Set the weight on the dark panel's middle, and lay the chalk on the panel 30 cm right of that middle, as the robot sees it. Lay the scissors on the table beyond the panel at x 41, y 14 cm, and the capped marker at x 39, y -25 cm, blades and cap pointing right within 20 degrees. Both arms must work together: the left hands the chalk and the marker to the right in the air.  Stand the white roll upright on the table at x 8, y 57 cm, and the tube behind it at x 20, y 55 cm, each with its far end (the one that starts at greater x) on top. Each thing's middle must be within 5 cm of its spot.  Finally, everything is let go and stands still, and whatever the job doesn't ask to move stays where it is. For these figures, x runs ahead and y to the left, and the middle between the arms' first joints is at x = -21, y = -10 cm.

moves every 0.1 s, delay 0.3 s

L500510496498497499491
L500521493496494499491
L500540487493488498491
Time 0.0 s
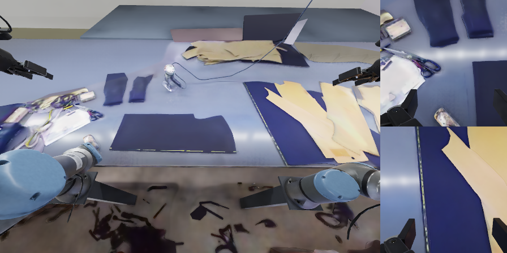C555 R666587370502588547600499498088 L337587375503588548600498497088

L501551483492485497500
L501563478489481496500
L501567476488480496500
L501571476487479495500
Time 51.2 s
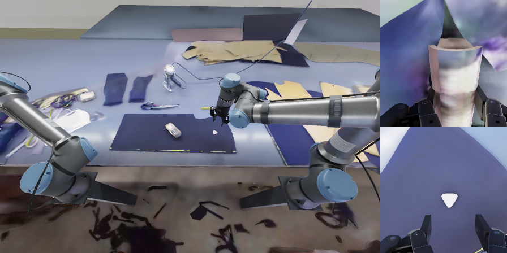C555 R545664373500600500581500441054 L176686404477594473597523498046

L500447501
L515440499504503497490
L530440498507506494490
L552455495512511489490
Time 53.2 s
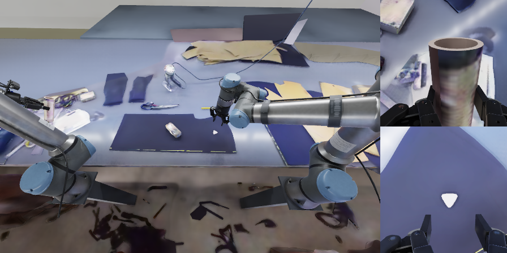C555 R545664373500600500581500441054 L268656394546583532575483436046

L573496492516515485490
L573496492516515485490
L573496492516515485490
L568500492515514485490
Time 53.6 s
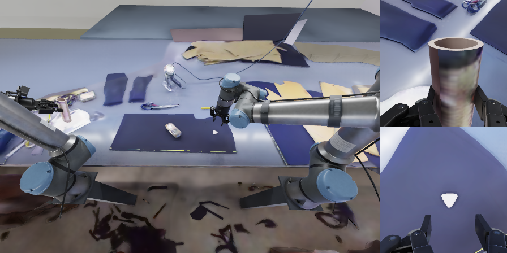C555 R545664373500600500581500441054 L298654391570562535555485418046

L565505492513513486490
L551513493511510489490
L541519495509508491490
L522521497505505495490
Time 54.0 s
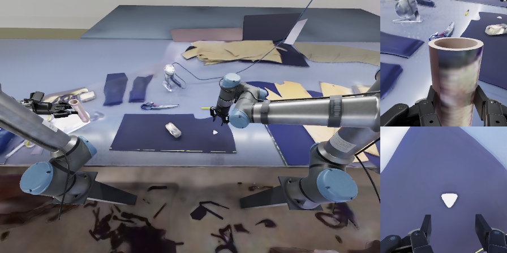C555 R545664373500600500581500441054 L322654388585542532538492408046

L512519499502503497490
L502511500
L501504500
hold
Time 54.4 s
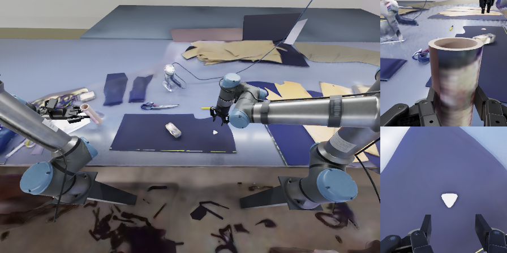C555 R545664373500600500581500441054 L338660386593528526527500404046

hold
L500505501
L500511501
L500514501
L499512500
L499509500
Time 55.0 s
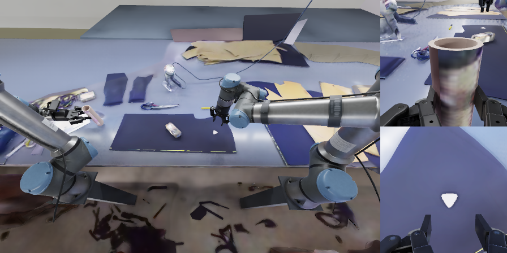C555 R545664373500600500581500441054 L338663386593528525526500403046

L500508500
L500505500
L500502500
hold
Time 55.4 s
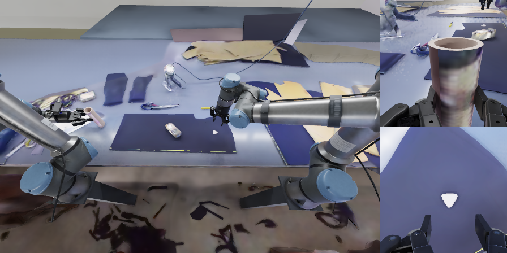C555 R545664373500600500581500441054 L338667386593528525526500403046

hold
L499500500500500500534
L500499500500500500534
L500499500500500500534
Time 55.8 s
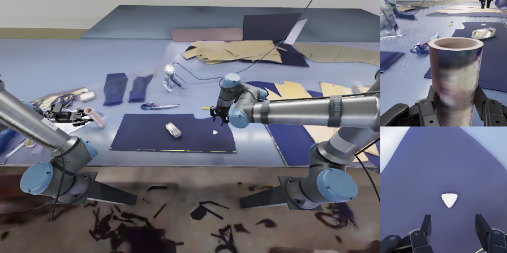C555 R545664373500600500581500441054 L338668386593528525526500403046

L500500500500500500528
L490497498500500500515
L480494495
L462490490
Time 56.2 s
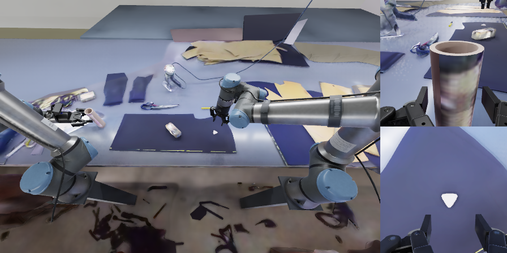C555 R545664373500600500581500441054 L338668386593527525526500403072

L453487487
L439487486496497503486
L434488486493494506486
L429493489487489510486
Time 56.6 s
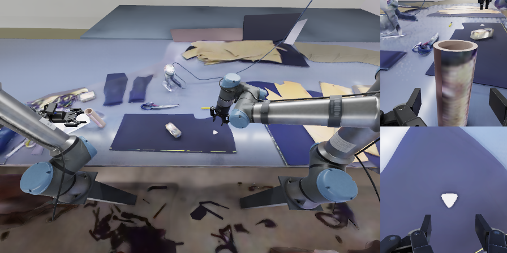C555 R545664373500600500581500441054 L332666384593527525526500403080

L428495492484487513500
L427498494480484516500
L426499494479483517500
L426499494478483518500
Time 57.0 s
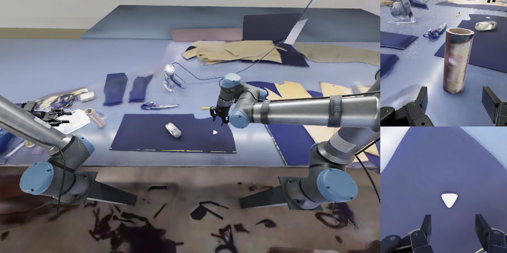C555 R545664373500600500581500441054 L305662379587538530535492407066

L426499494478483517500
L426499494479483517500
L426499494479482517500
L426500494479483517500
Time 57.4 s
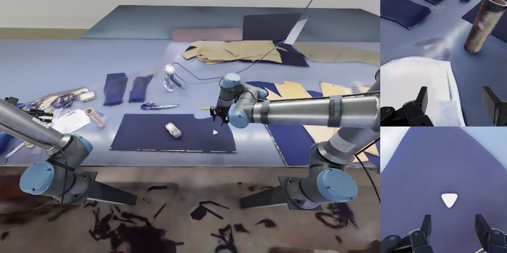C555 R545664373500600500581500441054 L281662377572561533554480419066

L426500493478483517500
L426500493478483517500
L426500493478483517500
L427500494479483517500
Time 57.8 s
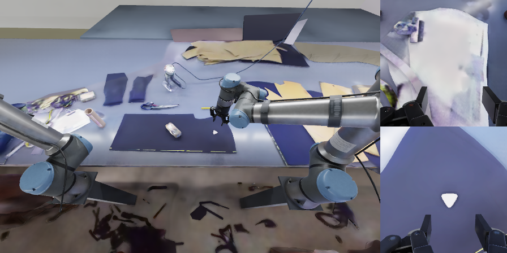C555 R545664373500600500581500441054 L250661375546585525578475443066

L427500494479483517500
L427499493479483517500
L426499493479483517500
L430499493480484516500
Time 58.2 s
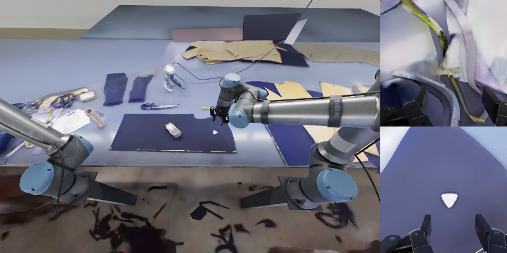C555 R545664373500600500581500441054 L223661372522597506593481468066

L433499494480484516500
L445500495483487513500
L453500496486489511500
L468500497491492507500
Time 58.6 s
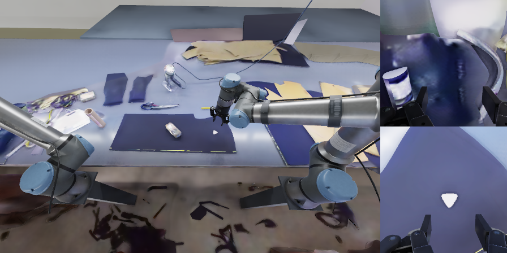C555 R545664373500600500581500441054 L196660370501598482600497492066

L476500498493494506500
L489501499496497503500
L495501500
hold
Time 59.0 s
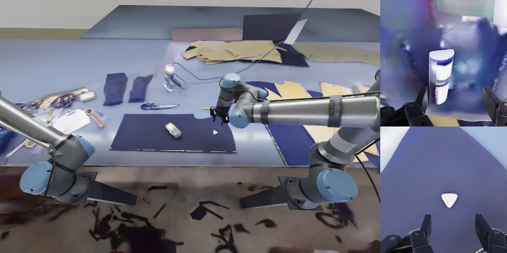C555 R545664373500600500581500441054 L179660368492594466599510505066

hold
hold
hold
hold
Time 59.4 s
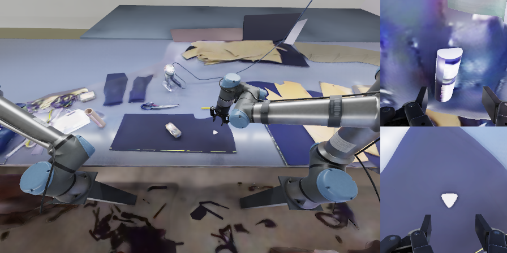C555 R545664373500600500581500441054 L177660368491593463599512506066

hold
L498509495500504500500
L495518490500508500500
L493529484500510500500
L491531483500510500500
L493532484500506500500
L494531487500503500500
L497526489
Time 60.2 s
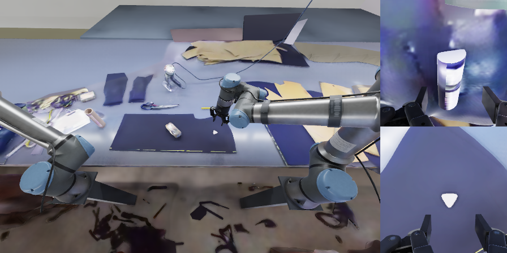C555 R545664373500600500581500441054 L175668364488593464599512497066

L497522491
L498515493
L498511495
L499506497
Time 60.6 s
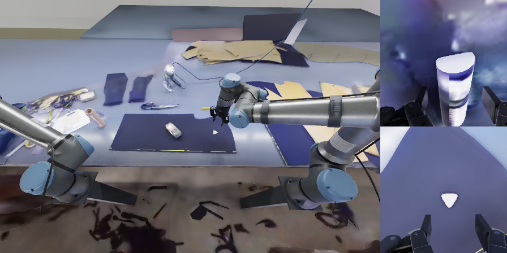C555 R545664373500600500581500441054 L173678360486593465599512493066

L500505498
L500503499500500500460
L500502499500500500460
L500501499500500500460
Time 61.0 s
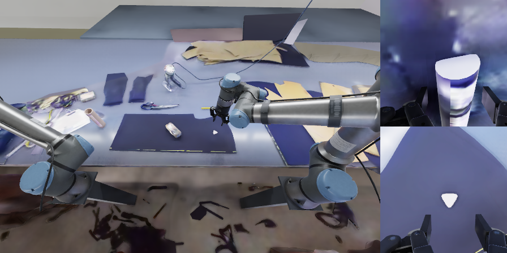C555 R545664373500600500581500441054 L173681359486593465599512493066

L500501499500500500460
L500501499500500500460
L500500499500500500460
L500500499500500500460
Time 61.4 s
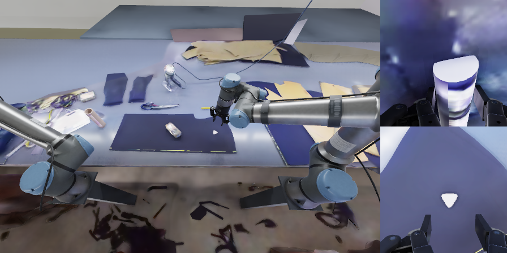C555 R545664373500600500581500441054 L173682359486593465599512493049

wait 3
L500489500
L500479500
L500460500
L501449501501501500490
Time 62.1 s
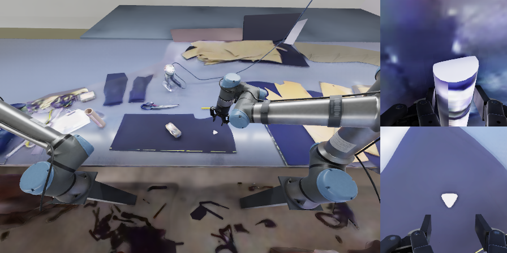C555 R545664373500600500581500441054 L173682358486593465599512493049

L515441501504503497490
L529441501507506494490
L550457499511510489490
L562475499513513487490
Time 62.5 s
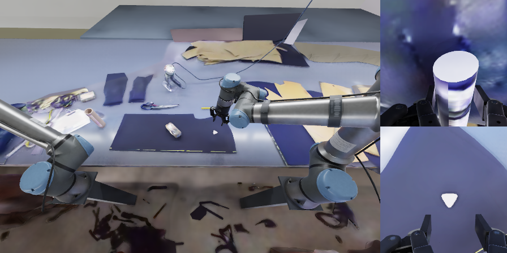C555 R545664373500600500581500441054 L174668358487593465599511492049

L571492499515515485490
L572496500515515485490
L572500499515515484490
L572500499515515485490
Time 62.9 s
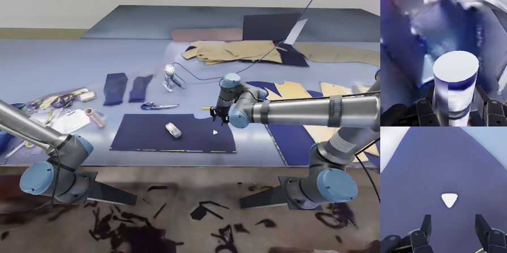C555 R545664373500600500581500441054 L192655358497598480598499480049

L572500499515515485490
L572499499515514485490
L572499499515514485490
L572499499515514485490
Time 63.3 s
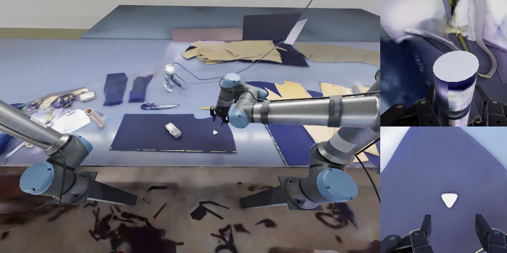C555 R545664373500600500581500441054 L219655357515599498591486460049

L572500499515515485490
L572500498515515484490
L572500498516515485490
L572499498516515485490
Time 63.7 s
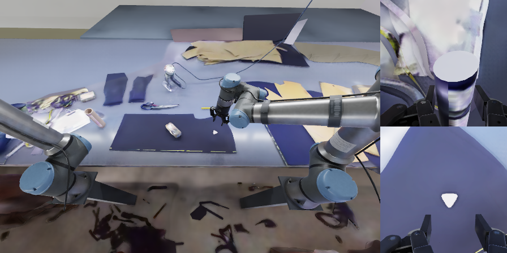C555 R545664373500600500581500441054 L246655357535593512578479441049

L572499499515515485490
L572499498515515484490
L572500498515514485490
L573500498515514485490
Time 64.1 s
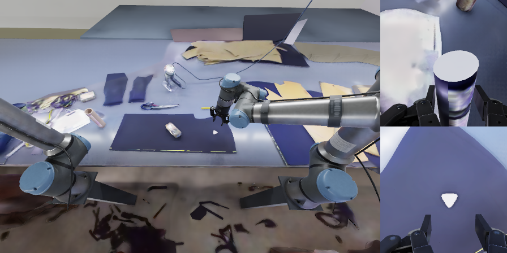C555 R545664373500600500581500441054 L273655356556581520560478423049

L572500498515514485490
L572500498515515484490
L568504498515514485490
L564508498514513487490
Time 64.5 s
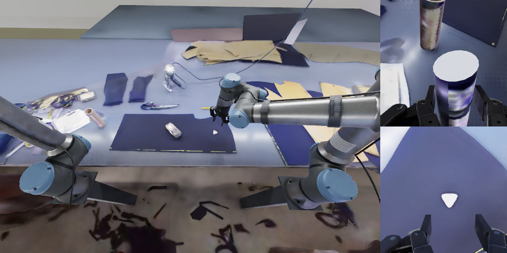C555 R545664373500600500581500441054 L300655355574563522540484410049

L550516499511510490490
L539520499508508492490
L521521500504505495490
L512519500502503497490
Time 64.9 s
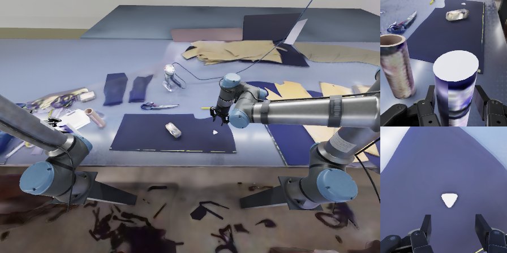C555 R545664373500600500581500441054 L325657354588545518522496403049

L503511500
L502505500
hold
hold
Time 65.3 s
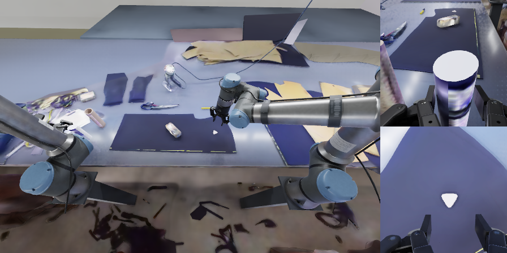C555 R545664373500600500581500441054 L333664353591538515516500401049

L500506501
L500512501
L500515501
L500513500
L500510501
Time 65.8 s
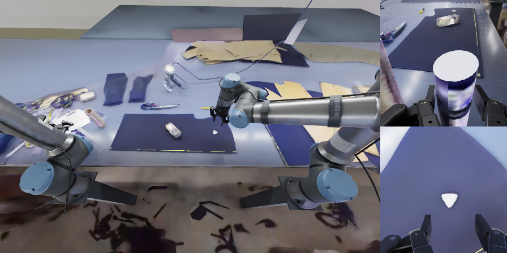C555 R545664373500600500581500441054 L333665353591538514516500401049

L500508501
L500504501
hold
hold
